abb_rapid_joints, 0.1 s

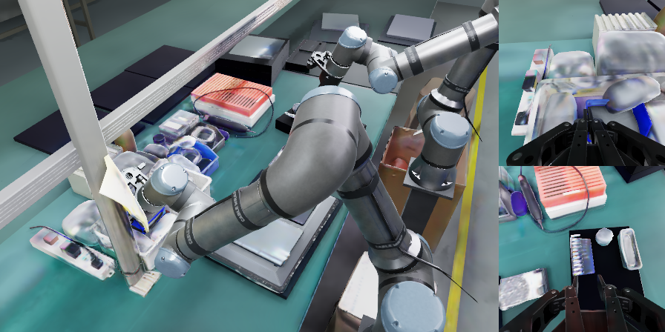R joints -71 -78 -133 -41 78 34, 459 -390 162, 34 -10 -93, -29 -96 0, 36. L joints -78 -122 -105 -6 80 13, 754 330 98, 62 -4 -79, -7 -100 0, 4. Camera 108 835 936, 35 -67 -66, -89 -45 -1
T_ROB_R: MoveAbsJ [-70.8,-78.3,-133.3,-41.3,78.0,33.9], vmax, fine, tool0;
T_ROB_R: g_MoveTo 35.7;
T_ROB_L: MoveAbsJ [-77.8,-122.2,-104.7,-6.4,80.3,12.7], vmax, fine, tool0;
T_ROB_L: g_MoveTo 3.8;

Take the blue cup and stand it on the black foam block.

T_ROB_R: g_MoveTo 36.4;
T_ROB_L: MoveAbsJ [-77.7,-121.3,-104.8,-7.0,80.4,12.6], vmax, fine, tool0;
T_ROB_L: g_MoveTo 0.4;
